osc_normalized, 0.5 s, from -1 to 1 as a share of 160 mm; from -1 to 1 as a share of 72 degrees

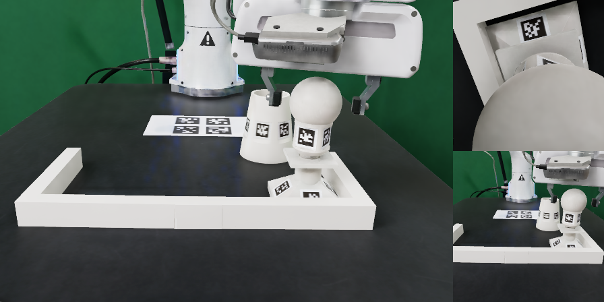R 598 104 132, 0 -2 -100, -30 -95 2, 79. Camera 1082 -41 249, -93 8 -35, 8 100 3

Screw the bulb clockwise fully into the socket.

[-0.001, -0.002, 0.005, 0.003, 0.008, 0.682, -1.00]
